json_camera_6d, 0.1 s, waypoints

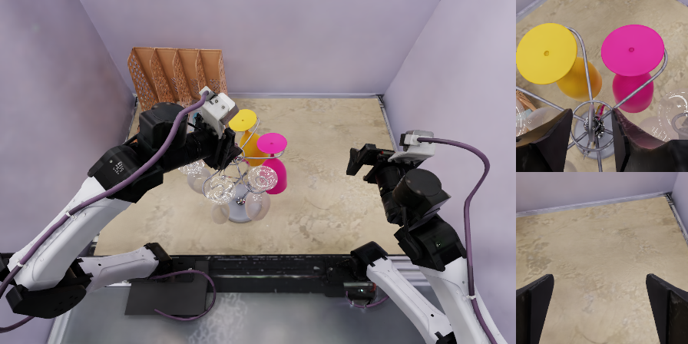R 284 -48 623, 5 -81 58, 99 11 7, 89. L -60 -67 594, 67 -35 65, 68 64 -35, 36. Camera 856, 0 -48 -87
{"right": {"position": [0.284, -0.048, 0.623], "rotation": [0.121, -0.575, -0.809, 0.991, 0.111, 0.070], "gripper": 0.089}, "left": {"position": [-0.060, -0.067, 0.594], "rotation": [0.296, -0.679, -0.672, 0.679, 0.644, -0.352], "gripper": 0.036}}

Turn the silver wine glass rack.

{"right": {"position": [0.284, -0.048, 0.623], "rotation": [0.121, -0.574, -0.810, 0.991, 0.111, 0.070], "gripper": 0.089}, "left": {"position": [-0.060, -0.067, 0.593], "rotation": [0.300, -0.675, -0.675, 0.673, 0.651, -0.352], "gripper": 0.000}}
